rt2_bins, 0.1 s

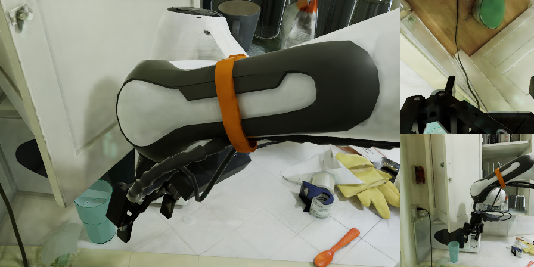R 357 135 287, 1 28 -96, -23 94 27, 88. Camera -36 308 802, 64 -46 -61, -58 -81 0

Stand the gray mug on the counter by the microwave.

0 133 114 138 124 119 120 0
